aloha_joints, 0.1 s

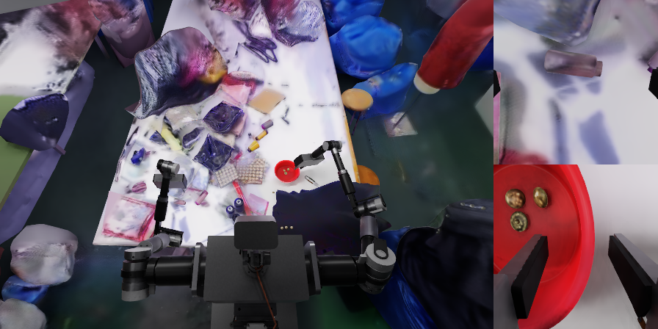R joints 152 -69 -128 -49 62 90 -2, 643 -283 57, 8 34 -94, 27 -91 -31, 34. L joints -111 -86 104 -112 -9 131 -17, 465 429 132, 1 3 -100, 0 -100 -3, 82. Camera -114 12 1415, 50 1 -87, 0 -100 -2
[-1.937, -1.499, 1.811, -1.955, -0.163, 2.288, -0.305, 1.00, 2.647, -1.201, -2.242, -0.856, 1.083, 1.567, -0.029, 0.42]

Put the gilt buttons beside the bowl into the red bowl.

[-1.937, -1.499, 1.811, -1.955, -0.163, 2.288, -0.305, 1.00, 2.673, -1.155, -2.214, -0.962, 1.100, 1.661, 0.028, 0.42]
